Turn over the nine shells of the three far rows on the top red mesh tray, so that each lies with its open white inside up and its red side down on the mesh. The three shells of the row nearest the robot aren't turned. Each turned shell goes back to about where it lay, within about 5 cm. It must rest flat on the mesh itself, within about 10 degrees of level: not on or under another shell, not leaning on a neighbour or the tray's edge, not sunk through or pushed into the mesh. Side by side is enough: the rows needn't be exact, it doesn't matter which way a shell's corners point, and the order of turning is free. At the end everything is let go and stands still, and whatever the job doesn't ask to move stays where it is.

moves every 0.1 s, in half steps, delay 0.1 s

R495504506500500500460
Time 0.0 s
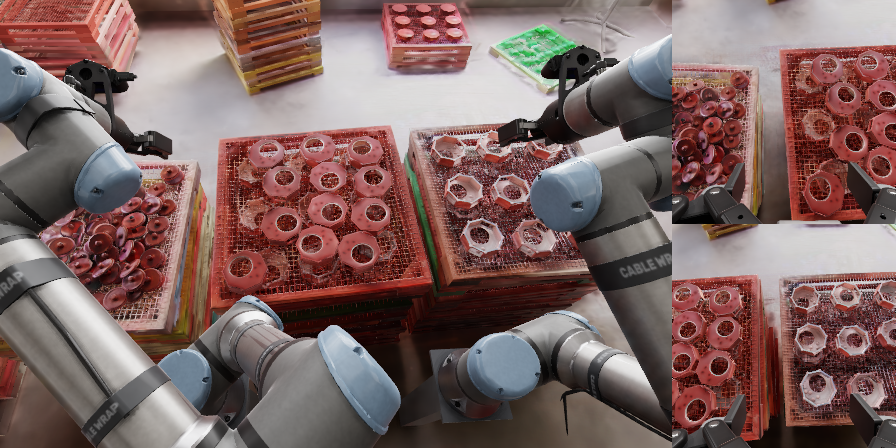C558 R595634377495587549600502507087 L413636366496588548600501506088

R490510510499500499460
R475524526496498499460
R463538539494498497490
R443558561491496495460
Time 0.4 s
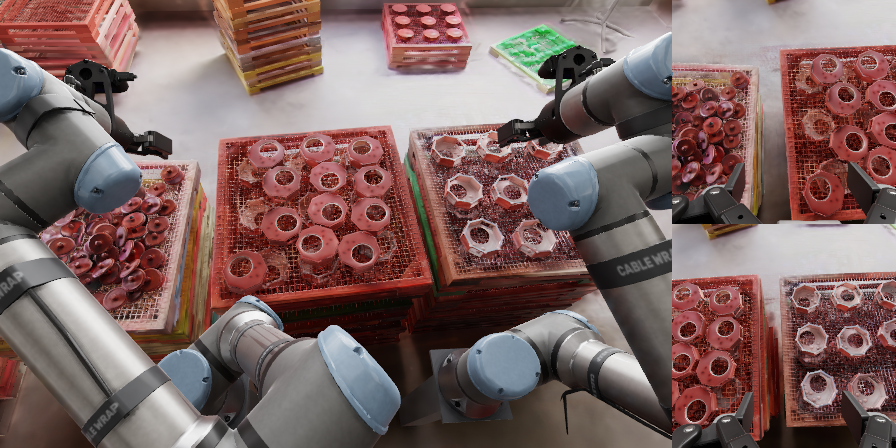C558 R594635378495587548600501508069 L413636366496588548600501506088

R426574579489496495474
R404596602486494492487
R385614620483492492488
R366636640480492489500
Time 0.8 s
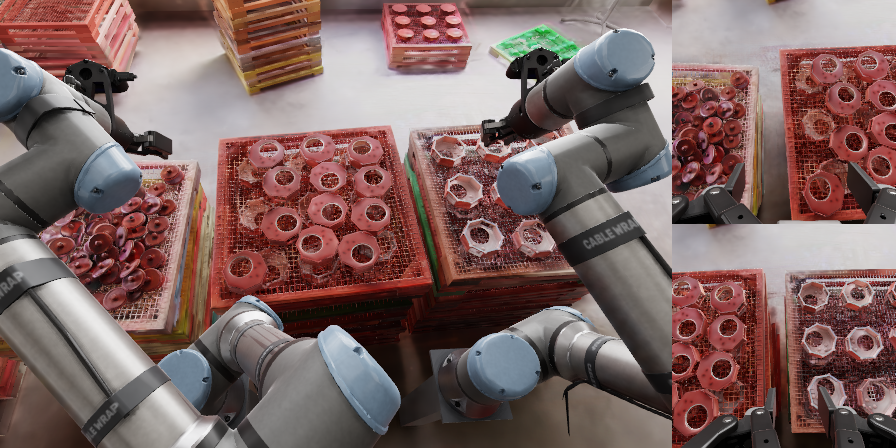C558 R586644387496590544600500509038 L413636366496588548600501506088

R352652655478490488500
R341662667477490489500
R335668671477490489500
R330674676476490488500
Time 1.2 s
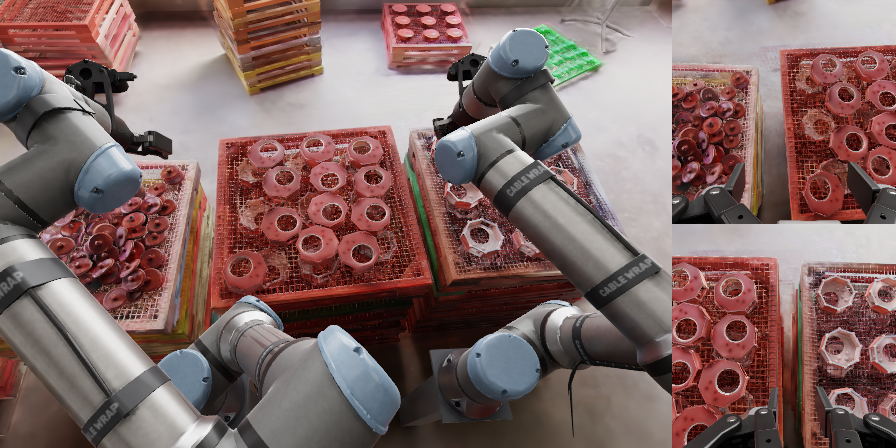C558 R569661405499593536599496513035 L413636366496588548600501506088

R329676677474488490500
R329678677474488490500
R329680677474488490500
R335678671476488491500
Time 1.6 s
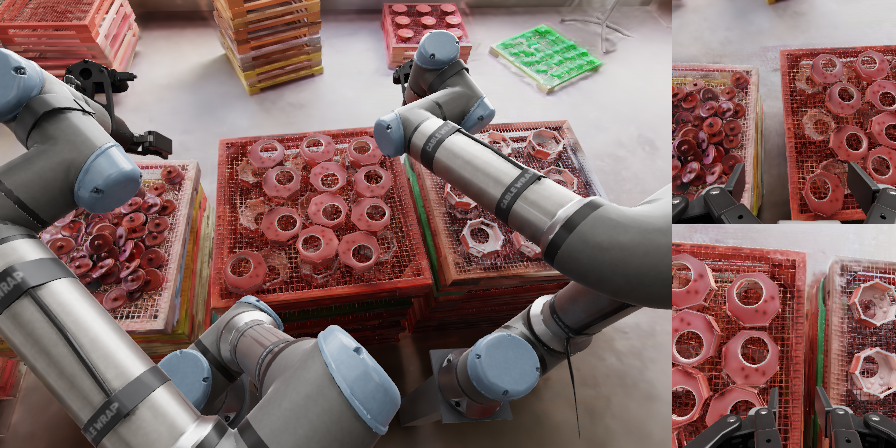C558 R549681427502597526598493518035 L413636366496588548600501506088

R341676664477488492500
R358664646479490494500
R373652633481490494500
R393630611483492495500
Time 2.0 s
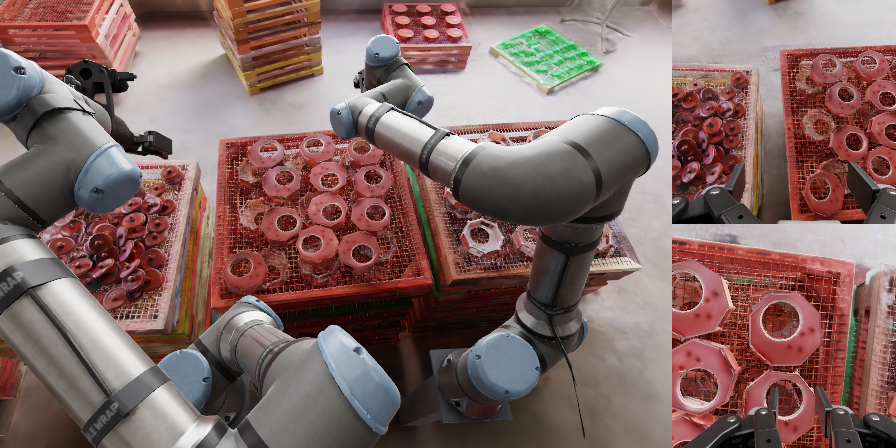C558 R530702447504599516597492524035 L413636366496588548600501506088

R410614594486494495500
R432592570489496498500
R449574551491496497500
R467552532494498497500
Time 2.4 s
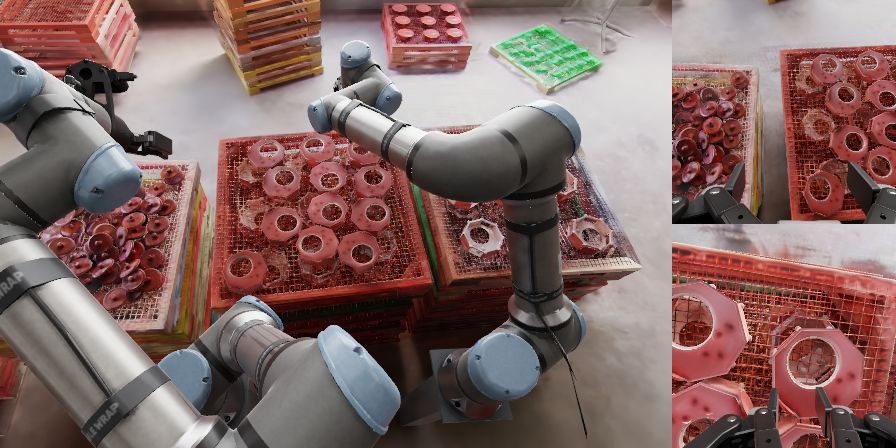C558 R518716459506599510596492527035 L413636366496588548600501506088

R479534519
R488520510
R493512504
R496508502
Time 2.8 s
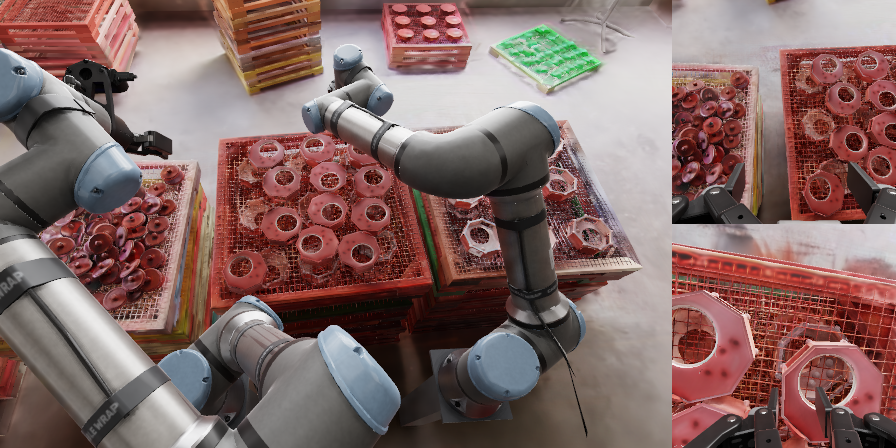C558 R515720462506599509596491528035 L413636366496588548600501506088

R499504501
hold
hold
hold
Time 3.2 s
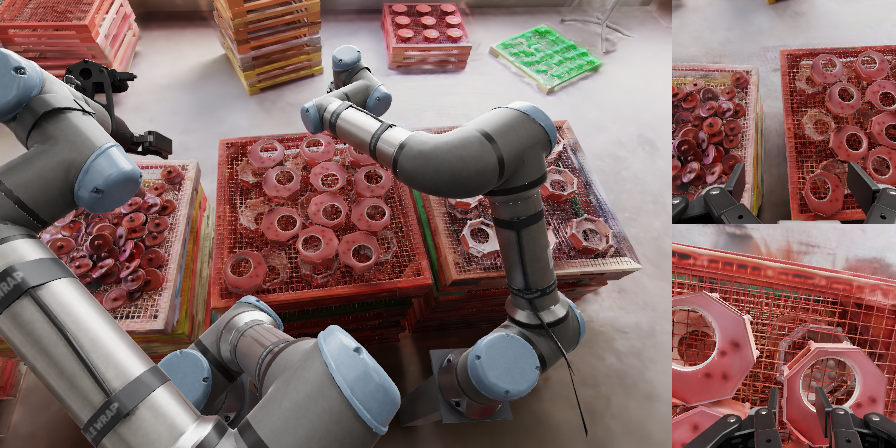C558 R515721462507599508596491528035 L413636366496588548600501506088

hold
R501508499
R501520496
R504542496501502501500
R504562496
R504570498
R506572500
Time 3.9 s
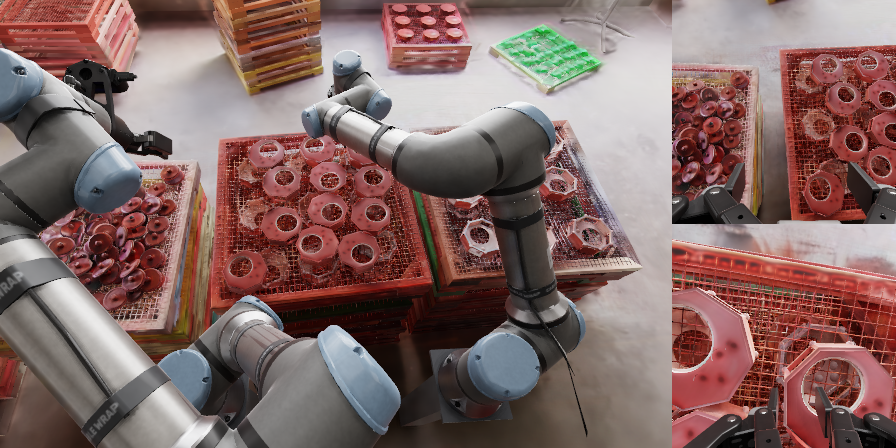C558 R515725462507599509596491527035 L413636366496588548600501506088

R504560501
R504548501
R504532501
R503520500
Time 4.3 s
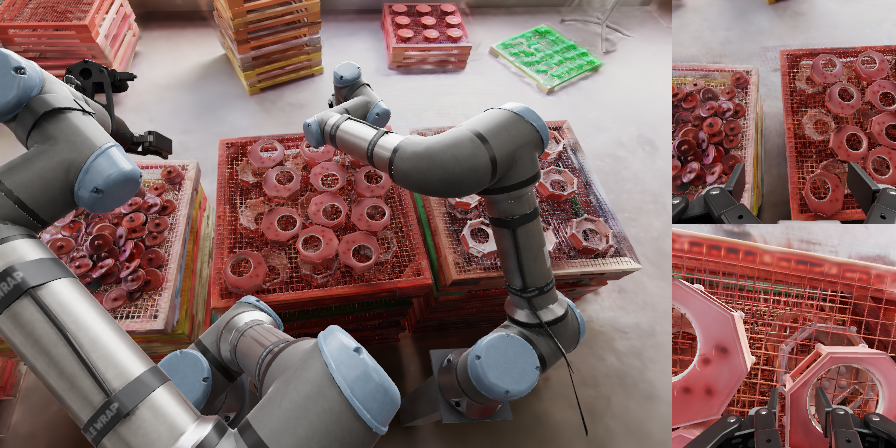C558 R515732462506599509596491527035 L413636366496588548600501506088

R503510500
R501506501
hold
hold
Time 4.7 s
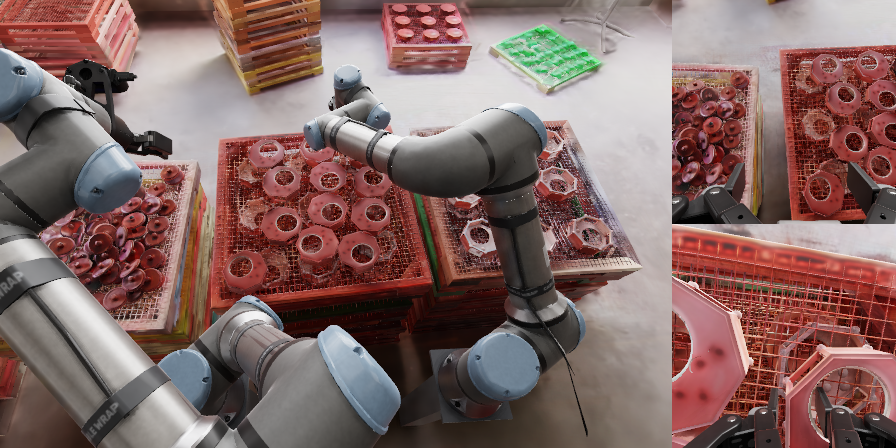C558 R516734462506599509596491527035 L413636366496588548600501506088

hold
hold
hold
hold
R500498500500500500464
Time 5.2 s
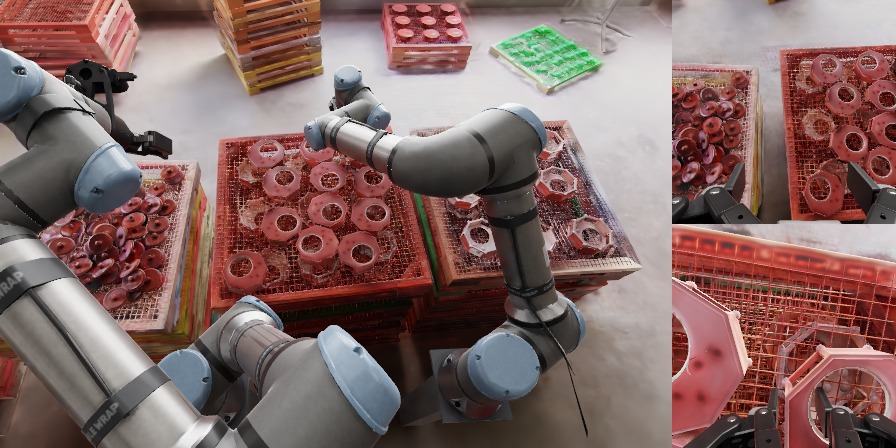C558 R516735462506599509596491527035 L413636366496588548600501506088

R500498500500500500464
R500498500500500500464
hold
R499492499500500500476
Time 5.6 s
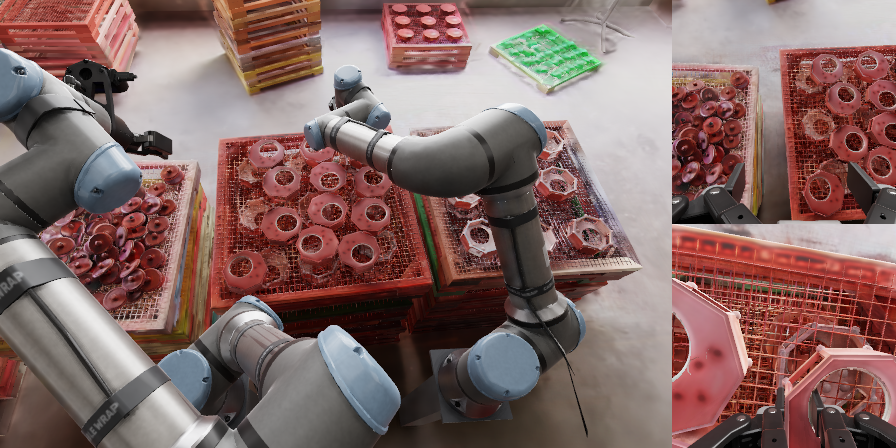C558 R516735462506599509596491527024 L413636366496588548600501506088

R499484499500500500478
R498464496500500500478 L504504504499504499500
R497444497500500500478 L509506508497508497500
R496412496 L525516520493524490500
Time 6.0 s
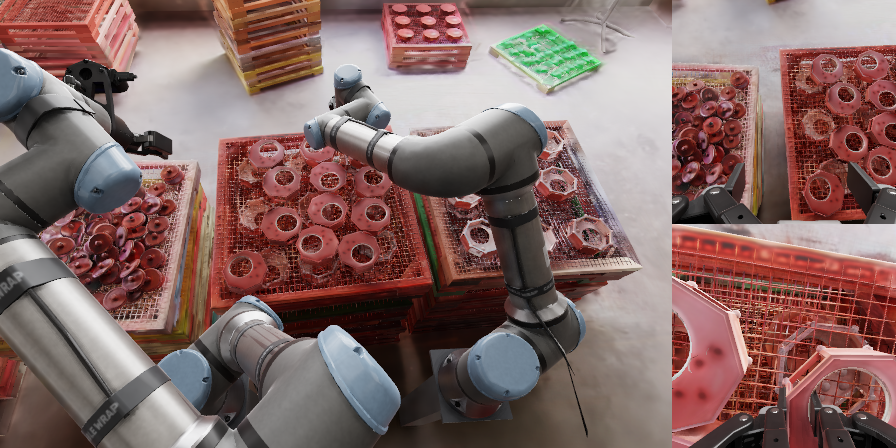C558 R516734462507599509596491527021 L413636366496588548600501506088

R493388493 L539524528490538485500
R487354488505506510490 L562540547485560475500
R482326484508510518490 L580552561482576467500
R472298468514518538490 L605568579486600454500
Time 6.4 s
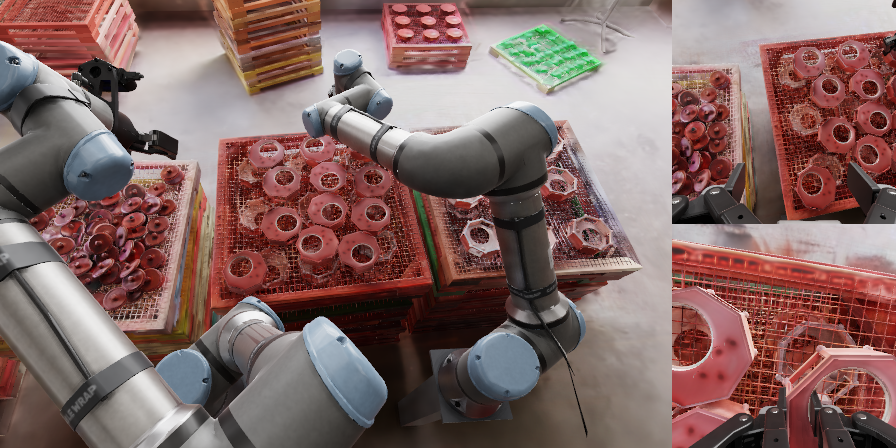C558 R515721461506599509596492526021 L417639370508590544600495492088

R463278457520526555490 L622578592487616444500
R454274438525536578490 L638588604496628431500
R448272424527544600490 L647592610504634422500
R446292406525550619490 L652594615515632410500
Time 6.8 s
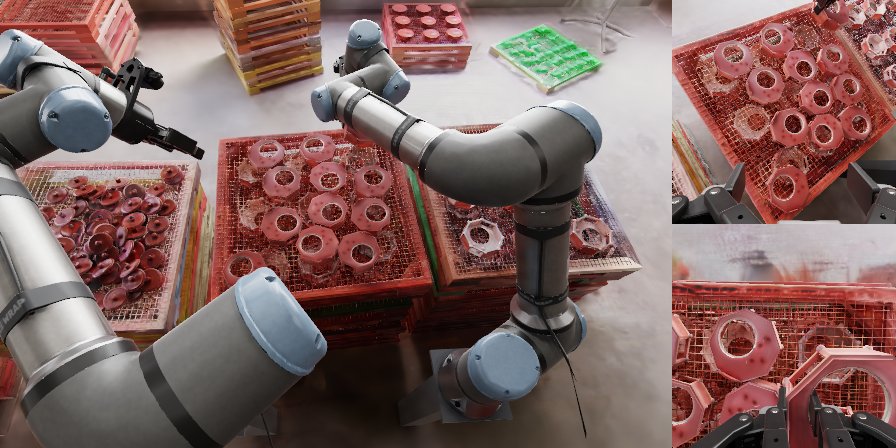C558 R511696457486598517598511516021 L431648381545586526582473449088

R445310394521550632490 L654594617524630402500
R452348384513548644490 L654594617533620391500
R458378375508542650490 L651594617539610385500
R465416377499532647490 L647588607540594387500
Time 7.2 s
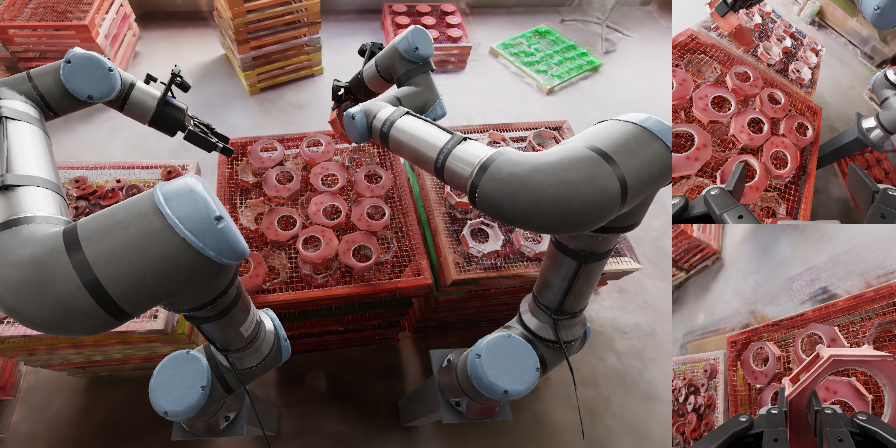C558 R504676448450580532585553501021 L447658393577564499535456417088

R477444396498520616490 L613568581531566411500
R478462392494516620490 L611564574530556413500
R481482397493508613490 L604556559526544423500
R484492403489504608490 L604550550524538427500
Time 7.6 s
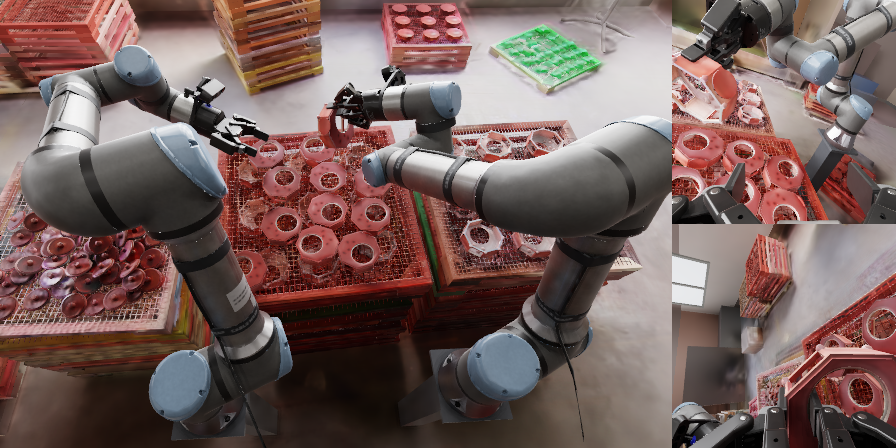C558 R500666437421545541547588493021 L462667404592529474485465408088

R487500417492500591490 L592540537519528441500
R489504430491498574490 L581532524515520454500
R493506449493496551490 L560520512509512470500
R496506466495496531490 L543512504505506483500
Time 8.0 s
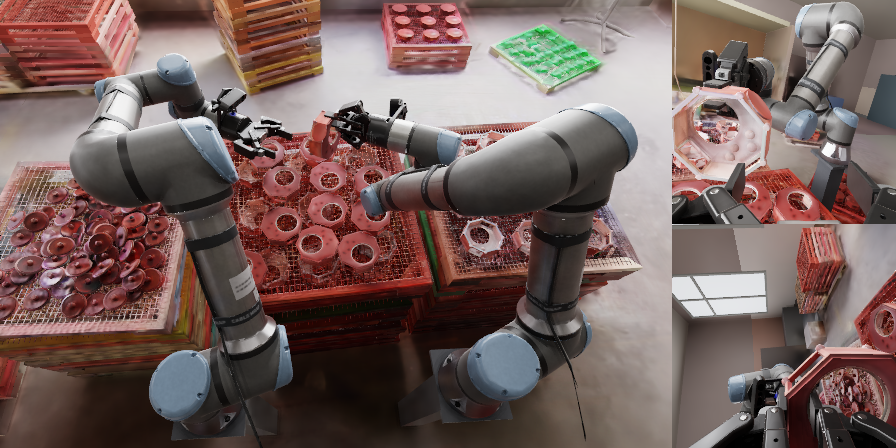C558 R497665426410509542505599489021 L475673410592505461462483409088

R497504480498498517490 L526506502503504491500
R498504490499498507490 L514504500
R498502493 L507502501
R498502496 L504502501
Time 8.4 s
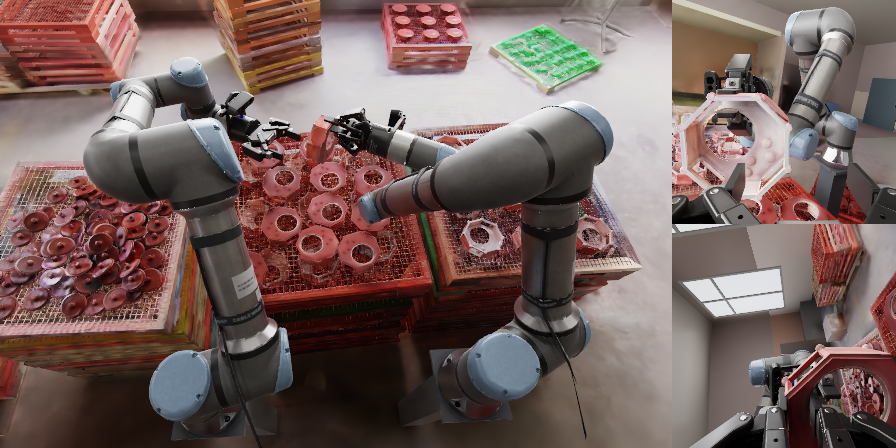C558 R497665423409501541495599488021 L479674410591501459459486410088

hold
hold
hold
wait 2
L513498495500500500460
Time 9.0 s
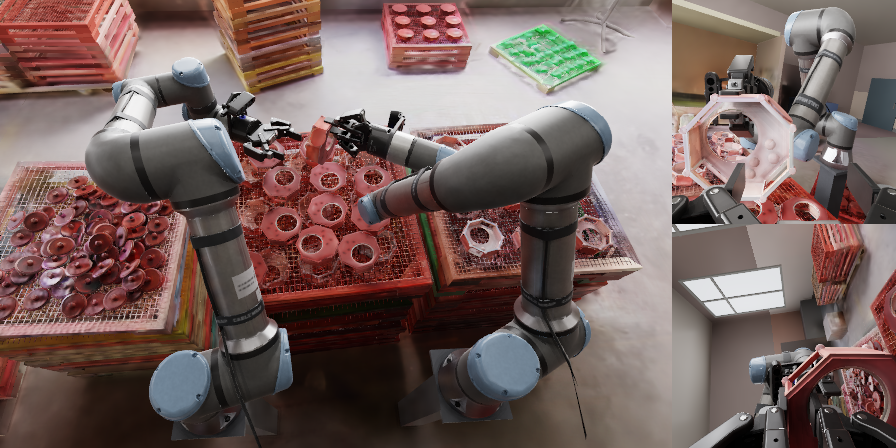C558 R497665423409500541495599488021 L479675410591500458459487410088

L527496492501500501460
L548494484500500503460
L564492478
L562494478502500504460
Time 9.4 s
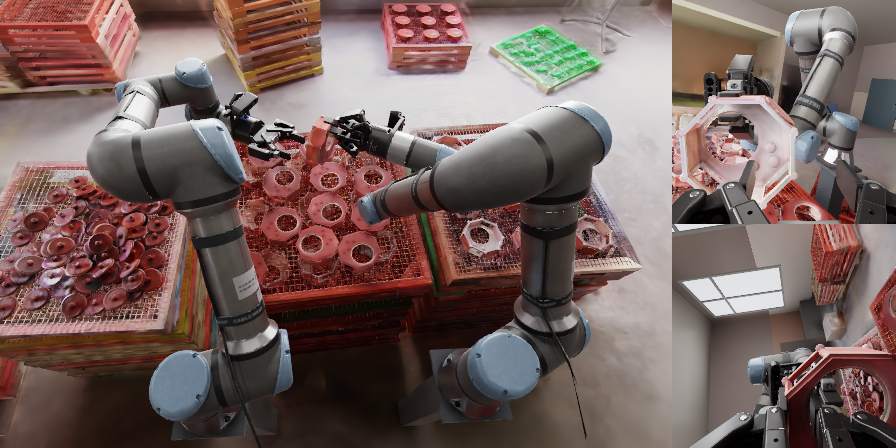C558 R497666423409501541495599488021 L482675410591500458459486410066

L555496480500500503460
L538498486500500503460
L524498489501500501460
L514498494501500501466
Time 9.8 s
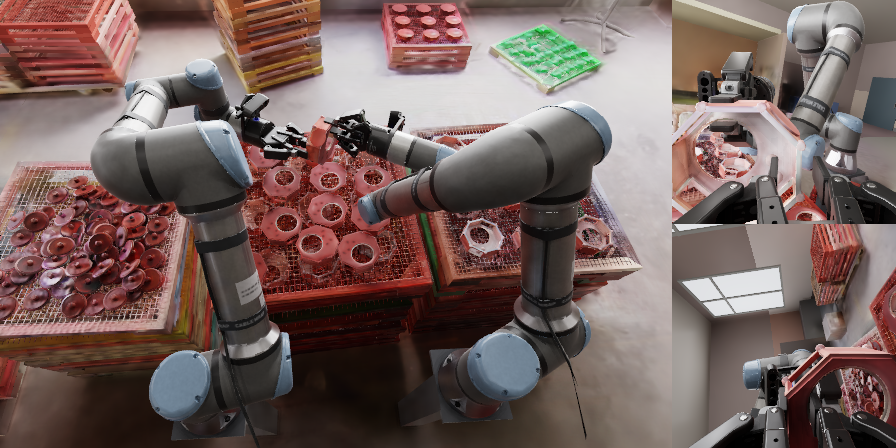C558 R497666423409501541495599488021 L489674407591501458459486410027

L507498496501500501480
L503498497500500500492
L501498499500500500493
L501498499500500500495
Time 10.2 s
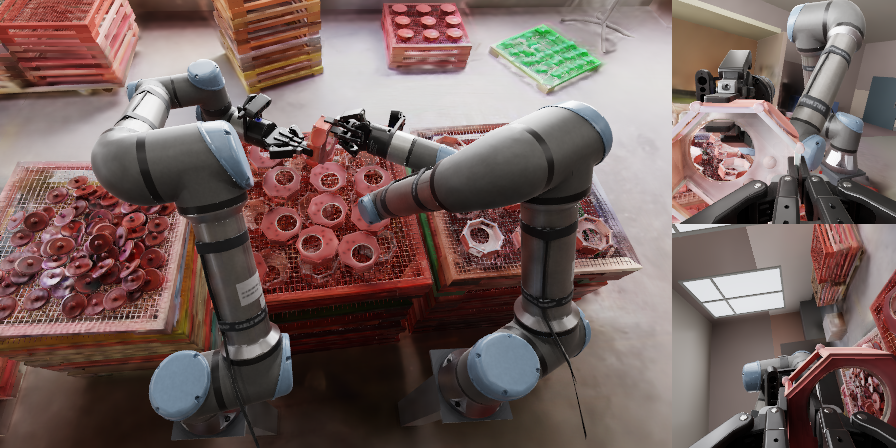C558 R497665423409501541495599488021 L490674407591502458459486410005

L501498499500500500495
R500500497500500500521 L501498499500500500495
R500500497500500500521
R508500494500500500521
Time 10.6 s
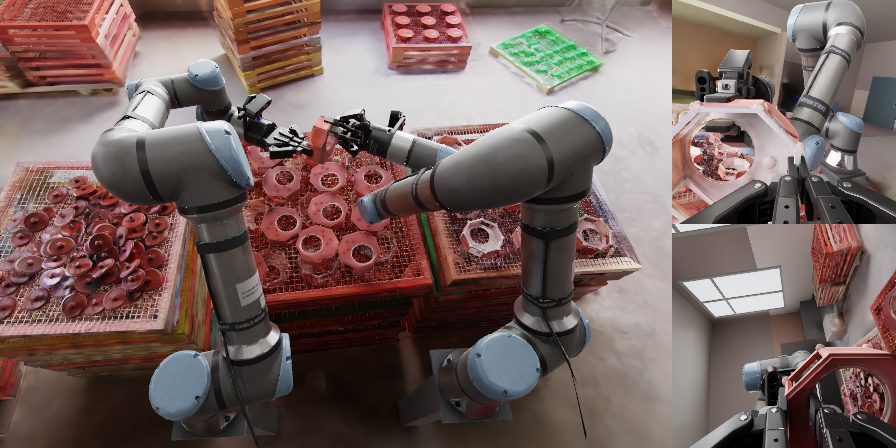C558 R497665423409501541495599488021 L490674407591502458459486410005

R517500491500500500521
R536502485500500500518
R553502478
R583502487500504500500 L503496506499498507495
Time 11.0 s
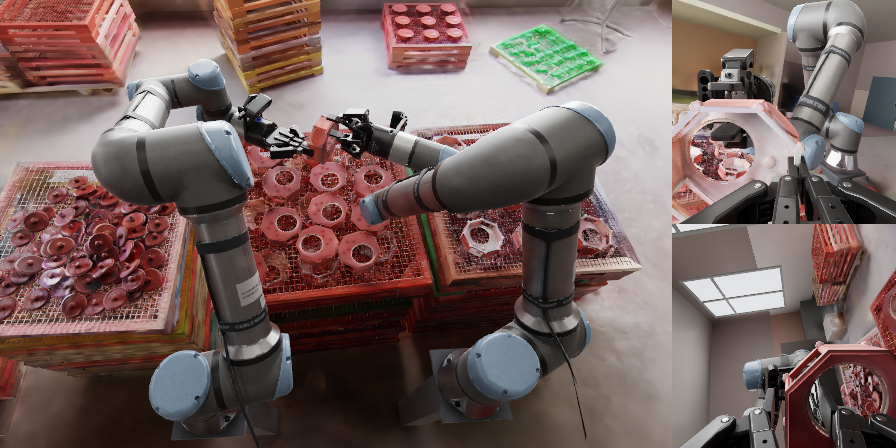C558 R499665422409500541495599488042 L490674407591502458459486410005

R605502499500510500500 L509494511496498513495
R637502527500518500500 L524492528491494533495
R663502551500528500500 L537490543486492550495
R688502566500534500500 L557496562478484573495
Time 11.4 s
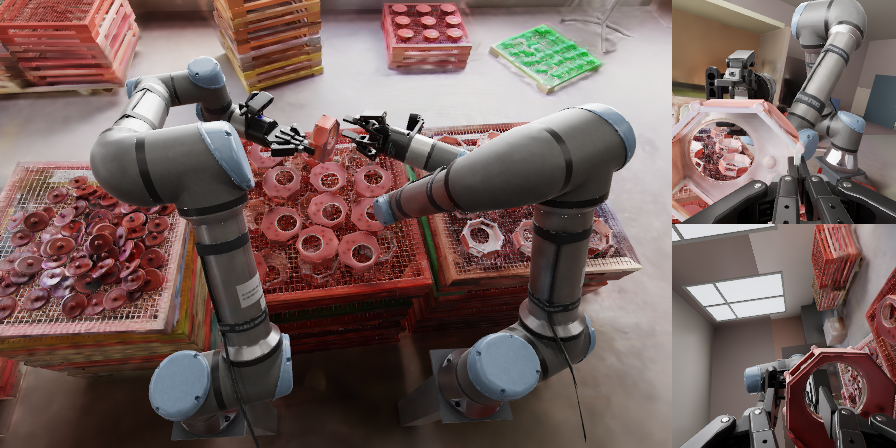C558 R511665422410500544495599488042 L491673408591506459461481410005

R650502556500528500500 L554498559481484567495
R660502560500530500500 L567504568477478580495
R615502541500522500500 L556504558482480563495
R622502540500524500500 L569522567480472574495
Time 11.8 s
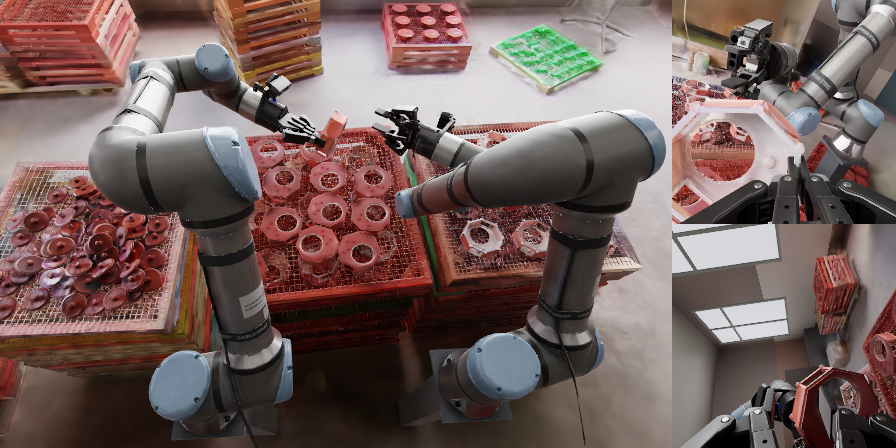C558 R528665429416500554493599489042 L497673414589526462472466410005

R587502527500518500500 L563526562485470566495
R601502529500520500500 L580542575483462580495
R576502522499514501500 L572538567485464568495
R566502518499512501500 L588562582484452581495
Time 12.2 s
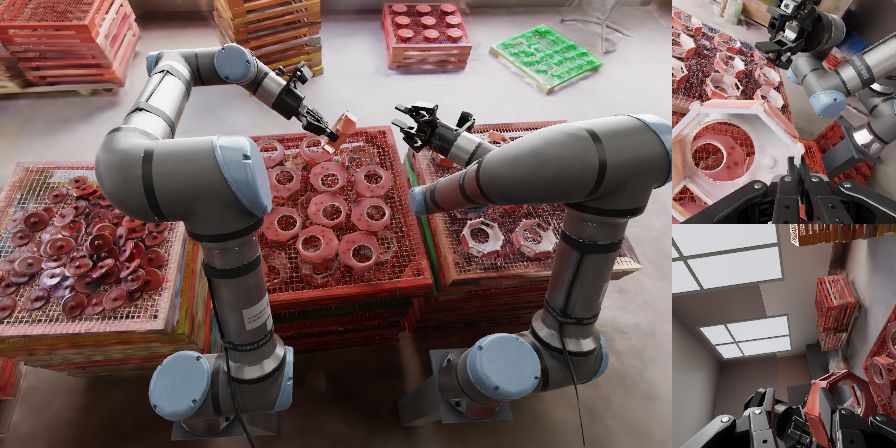C558 R543665433422500562492599490042 L506677422579552469497452412005

R544502511499508501500 L575556570490456567495
R536502509500506500500 L595580592490442584495
R524504506 L609610612493426592495
R514504505 L625638633498410605495
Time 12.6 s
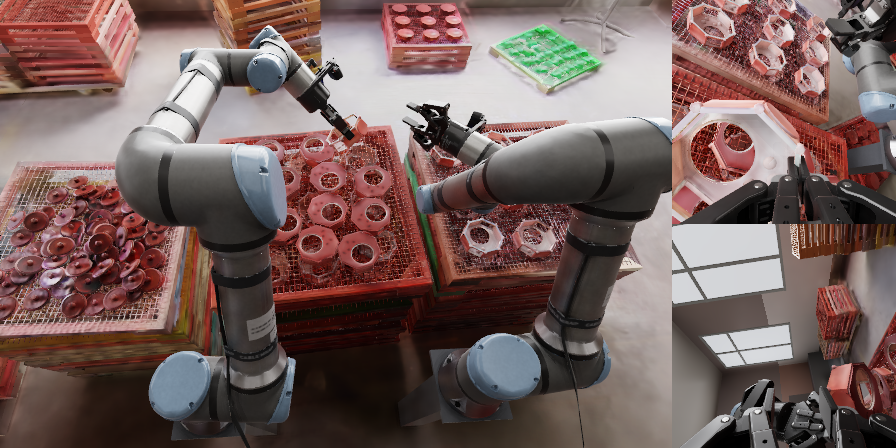C558 R549665435424500565491599490042 L514683429566571477524450416005

R509504503 L623652637505406600495
R504504501 L618660638512404596495
R503504503 L597648618517418579495
R501504501 L578630598519432562495
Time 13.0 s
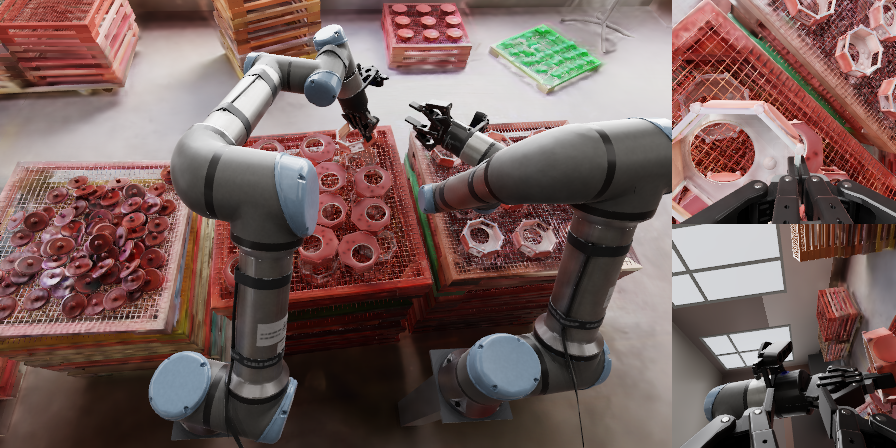C558 R551665435425500566491599490042 L529702445531595495572472436005

R501504501 L553598569514454541495
R501504501 L533572544509470525495
L519546526506482514495
L510528515504490507495
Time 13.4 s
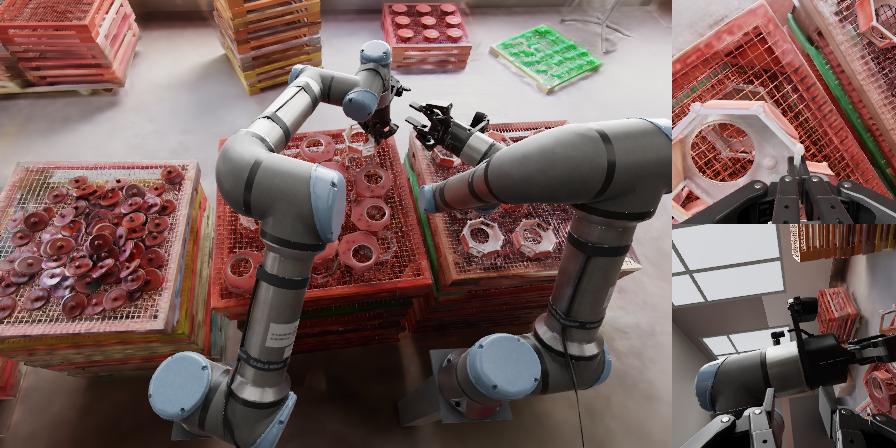C558 R551665435425500566491599490042 L537714455511599505588493454005

L506516508503496503495
L503510506
L502506504
L500506503
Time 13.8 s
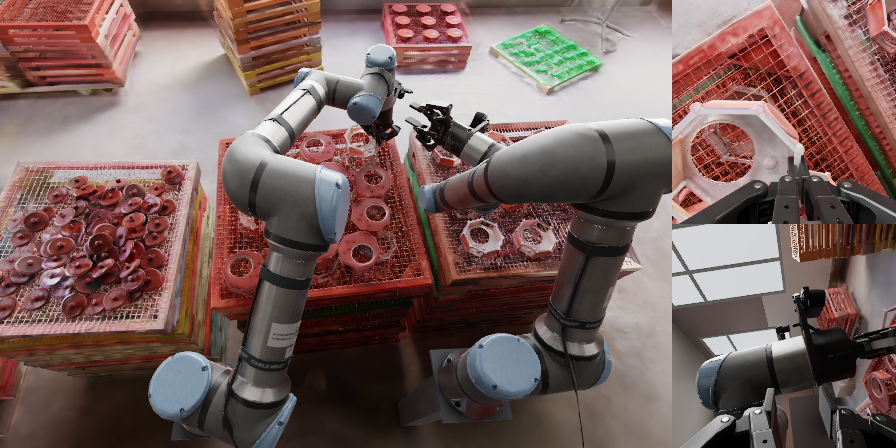C558 R551665436425500566491599490042 L538716456509599507590495456005

L501506501
L500504500
hold
hold
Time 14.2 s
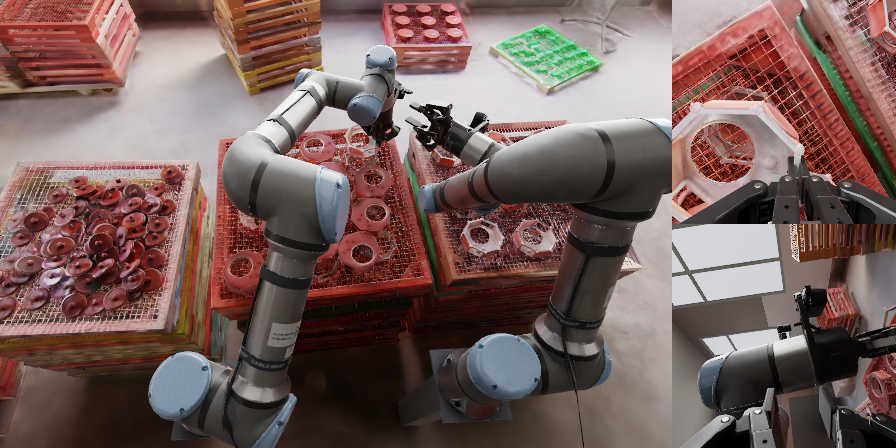C558 R551665436425500566491599490042 L538717456509599507590495456005

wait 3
L503504503
L503508506
L507522510
L509532514
L509544514
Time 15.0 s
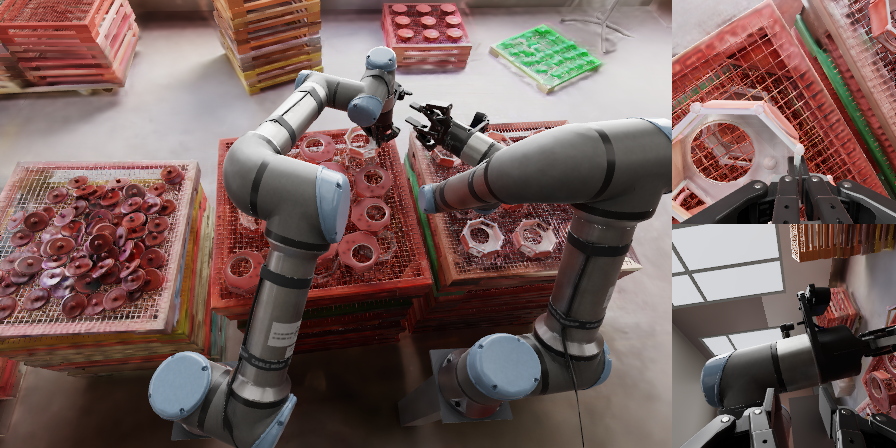C558 R551665436425500566491599490042 L538719456509599507590495456005

L509552511
L506552508
L504550507
L504544504
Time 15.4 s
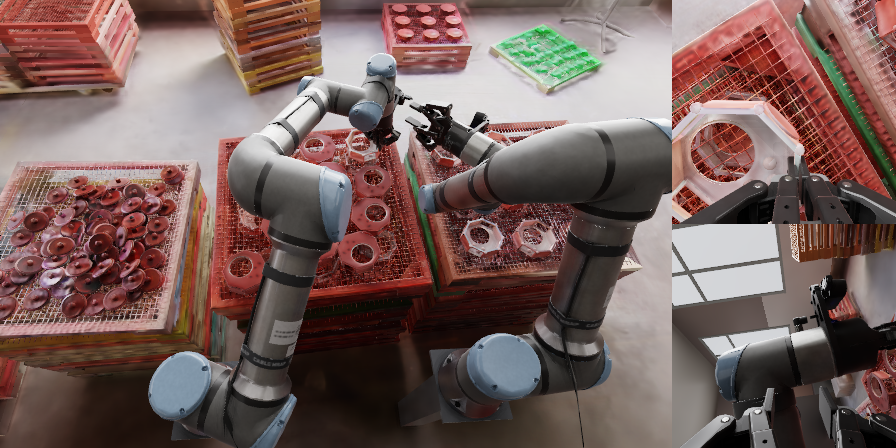C558 R551665436425500566491599490042 L539723458509599507590495456005

L503538503
L503528503
L501522501
L501514501
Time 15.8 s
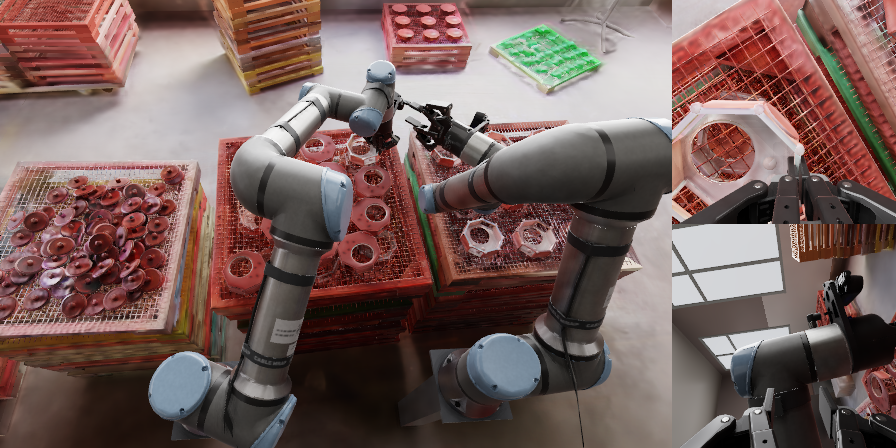C558 R551665436425500566491599490042 L539729458509599507590495456005

L501508501
L501504501
hold
hold
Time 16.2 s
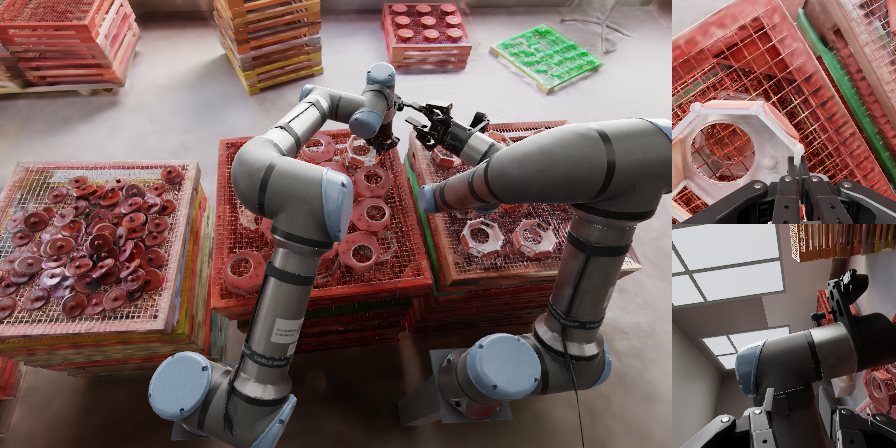C558 R551665436425500566491599490042 L539730458509599507590495456005

hold
hold
hold
L500498500500500500522
L500498500500500500522
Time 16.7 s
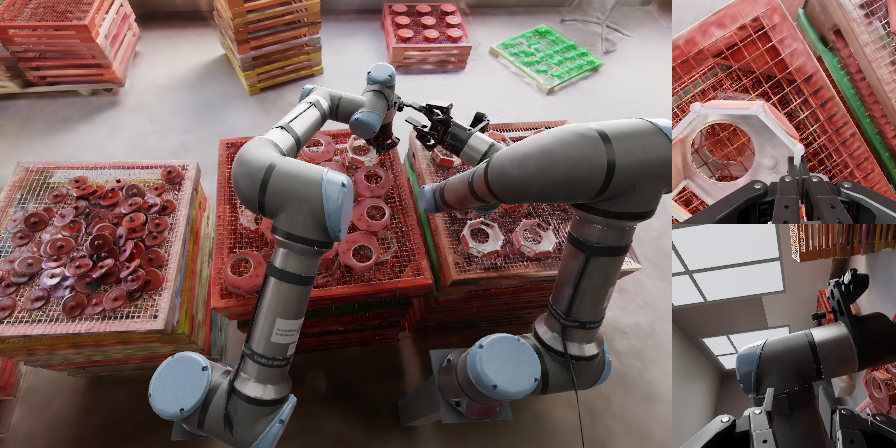C558 R551665436425500566491599490042 L539730458509599507590495456005

L499492499500500500522
L497486497500500500522
L496468496500500500510
L494450495
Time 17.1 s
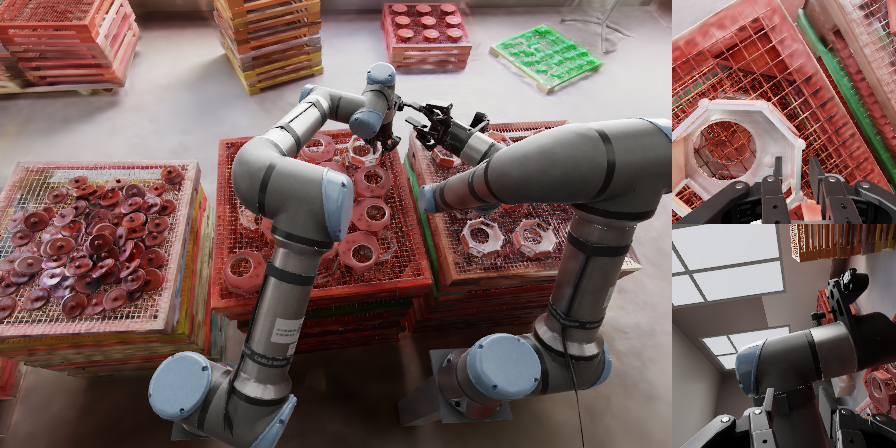C558 R551665435425500566491599490042 L539730458509599507590495456027

L487440496
L482434499499502501500
L458448507500510503500
L438460513502518504500
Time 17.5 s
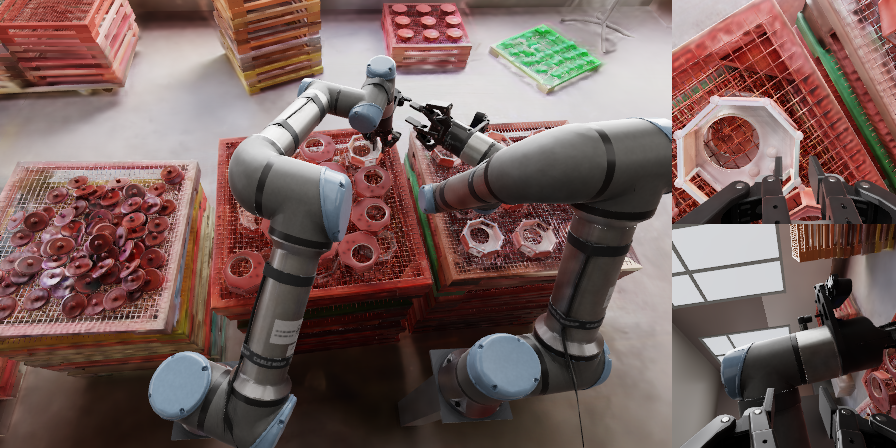C558 R551665435425500566491599490042 L538724458509599507590495456027

L402476526503530506500
L371486535503540508500
L340496542505548510500
L319498550503554511500
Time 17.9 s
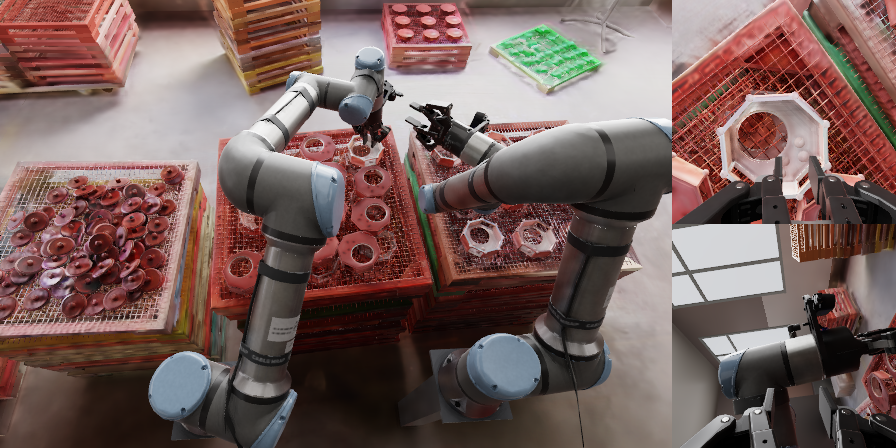C558 R551665435425500566491599490042 L528721461508599507584497446027

L308500553505558513500
L301500555505560513500
L308500553505558513500
L316500550503556511500
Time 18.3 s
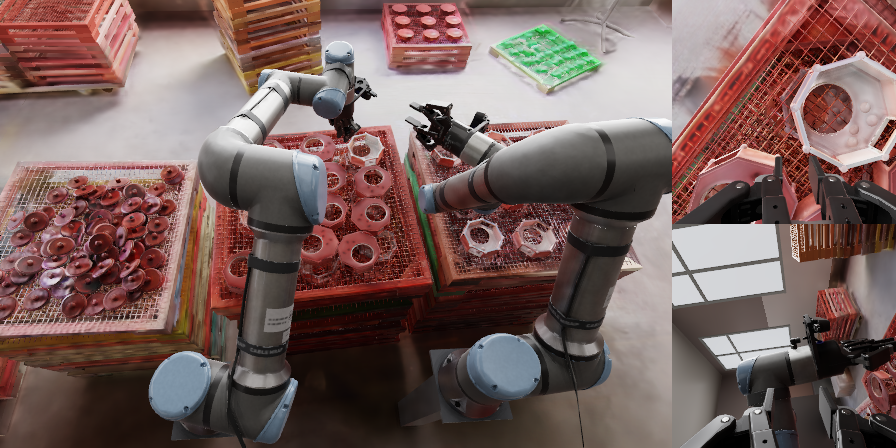C558 R551665435425500566491599490042 L506721467504600507569502428027

L344500543502548510500
L370500534500540508500
L407500523500528506500
L438500516500518503500
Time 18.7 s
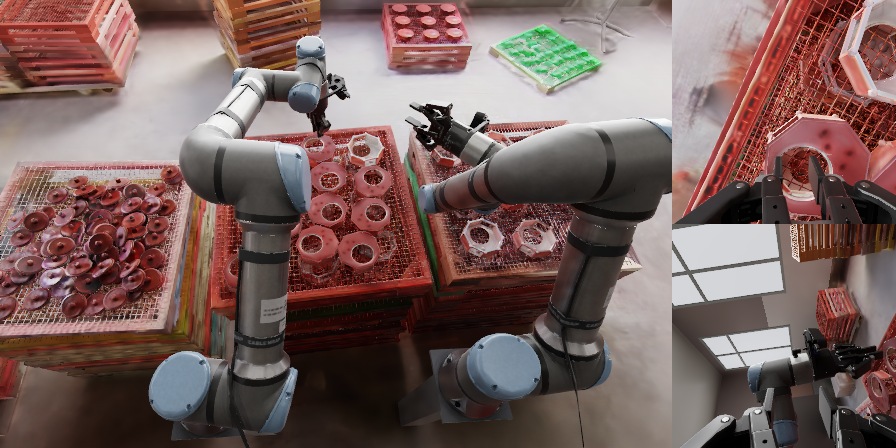C558 R551665435425500566491599490042 L488721473502600508554506416027

L463502507500510503500
L480502503
L489502500
L494502500
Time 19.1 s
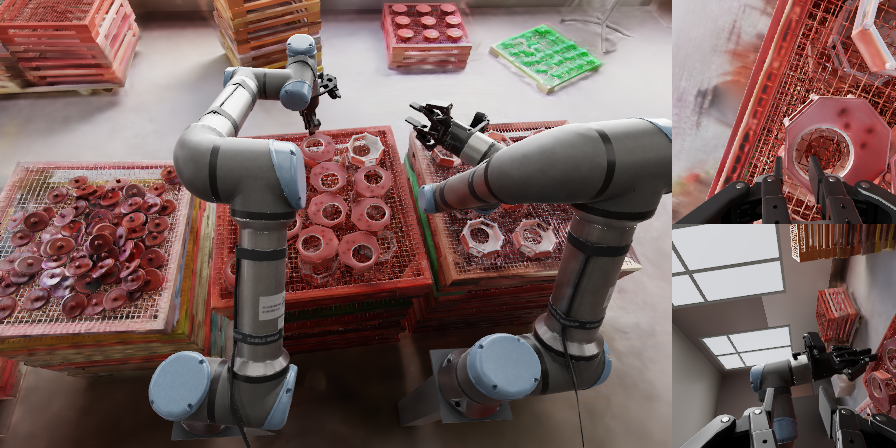C558 R551665435425500566491599490042 L481721474501600508548507412027

L496502499
hold
hold
hold
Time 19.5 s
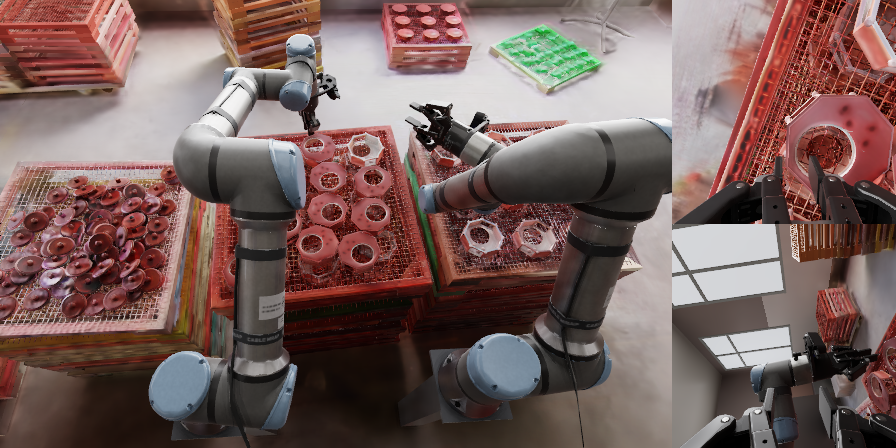C558 R551665435425500566491599490042 L481721474501600508547507412027

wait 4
L500506503
L499514504500502500500
L497534506500504500500
L496554507
L497566506
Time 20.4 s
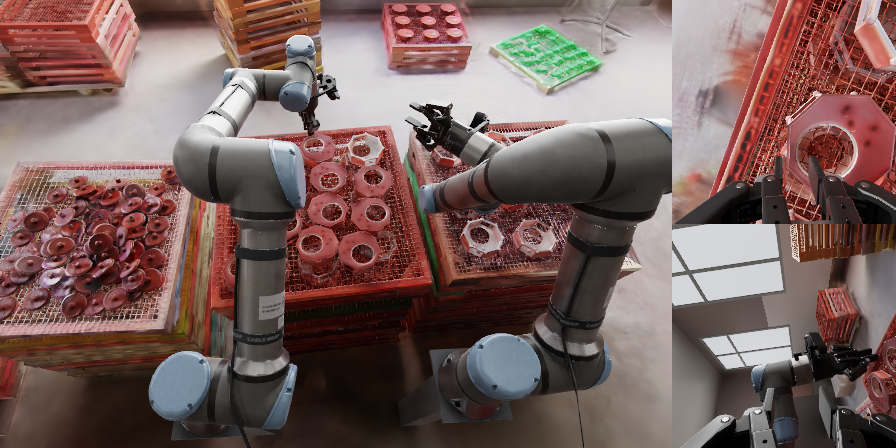C558 R551665435425500566491599490042 L481722475501600509547507412027

L500568506
L502558504
L500546503
L501532501
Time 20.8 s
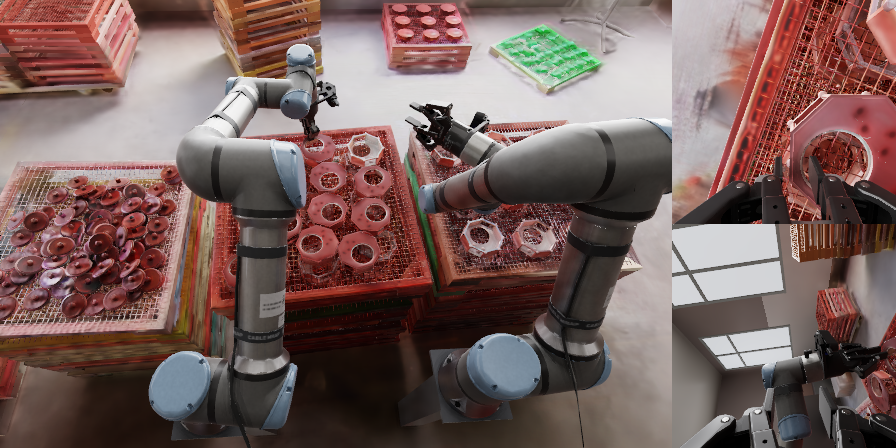C558 R551665435425500566491599490042 L480729476501600508546507411027

L500522500
L500516500
L501512499
L501510499
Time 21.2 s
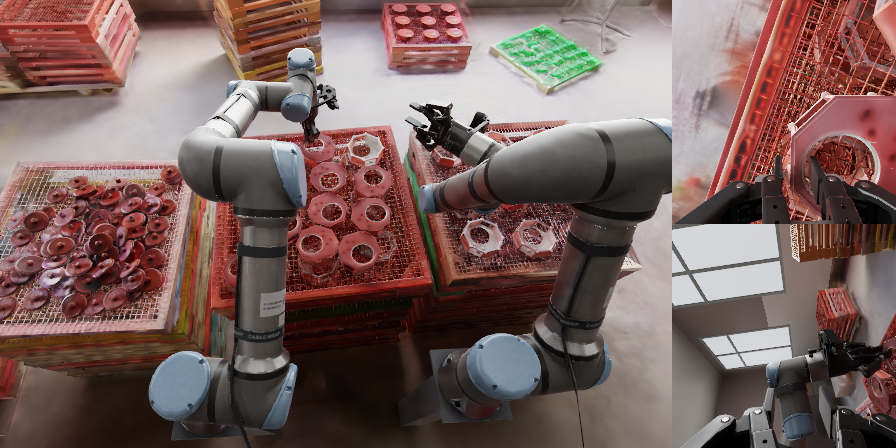C558 R551665435425500566491599490042 L480731476501600508546507411027

L501508499
L501508499
L500506500
hold
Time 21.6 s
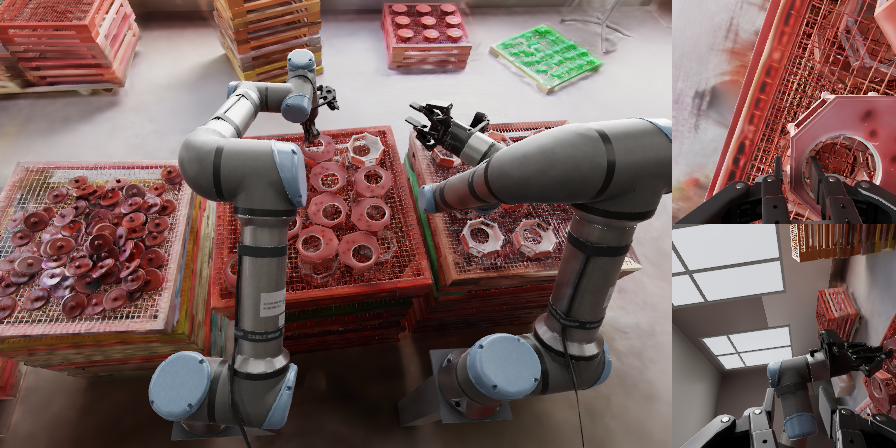C558 R551665435425500566491599490042 L480732476501600508546507411027

hold
hold
hold
hold
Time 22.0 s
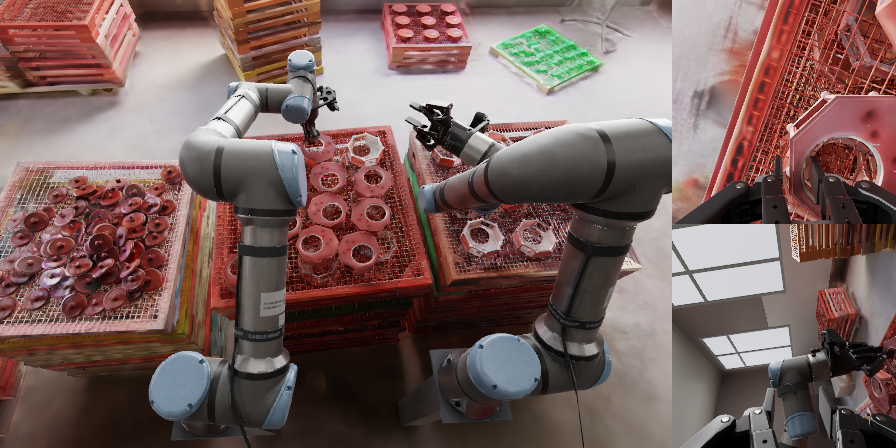C558 R551665435425500566491599490042 L480733476501600508546507411027

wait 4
R500500500500500500540 L500498500500502500473
R500500500500500500540 L500498500500502500473
R500500500500500500540 L501498499500502500473
R500500500500500500540 L500500497
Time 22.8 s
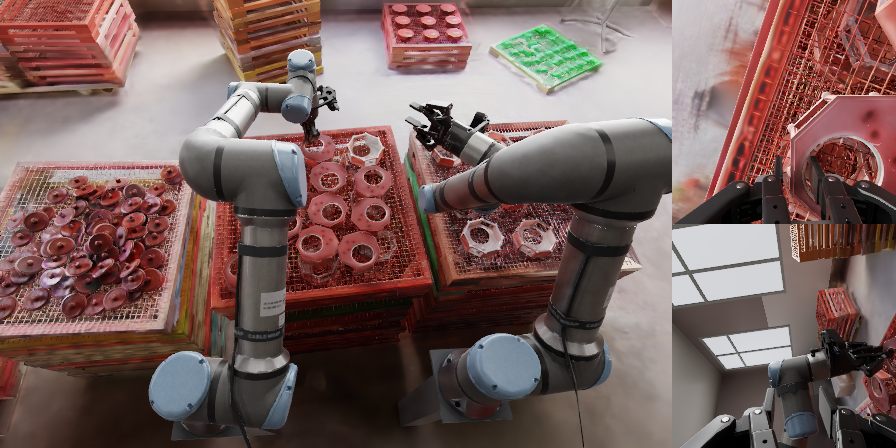C558 R551665435425500566491599490047 L480733476501600508545507411020

R500500500500500500534 L500492497500500500486
R500500500500500500520 L500484497500500500486
R500500500500500500506 L498462496500500500486
R500500500500500500506 L498444496
